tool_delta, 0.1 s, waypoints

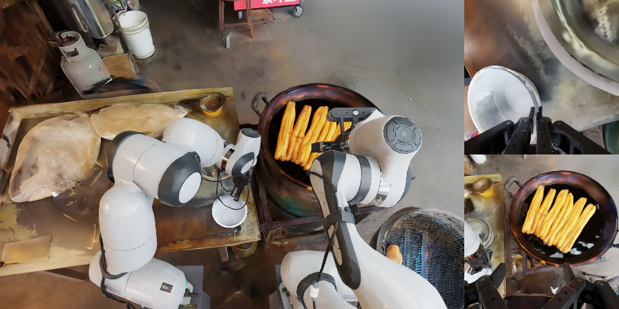R 287 714 445, -2 88 48, 100 2 0, 90. L -7 1101 444, -15 94 -31, 42 34 84, 7. Camera 1162, -2 86 52, 100 2 0

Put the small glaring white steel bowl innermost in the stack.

L501498497500500500493
